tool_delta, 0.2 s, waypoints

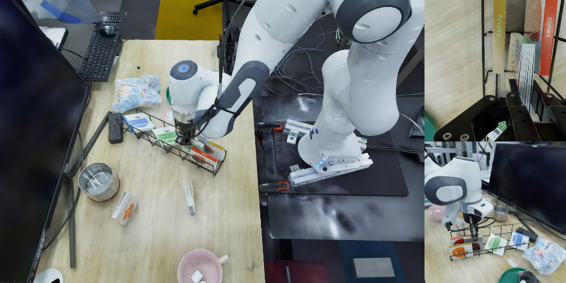R -77 871 506, -1 100 -1, -47 -1 -88, 19. Camera 972, 0 87 50, 100 0 0

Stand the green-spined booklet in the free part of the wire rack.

R496500500500500500481
